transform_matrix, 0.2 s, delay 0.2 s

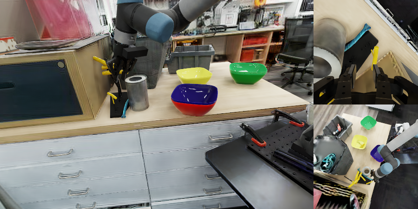R 542 464 195, 32 23 -92, -38 92 9, 28. Camera -99 562 397, 81 -32 -48, -40 -91 -8
matrix: -0.865 -0.383 0.325 0.542 -0.322 0.919 0.226 0.464 -0.385 0.090 -0.919 0.195; gripper: 0.028

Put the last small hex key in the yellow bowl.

matrix: -0.879 -0.327 0.347 0.552 -0.248 0.936 0.251 0.496 -0.407 0.134 -0.903 0.155
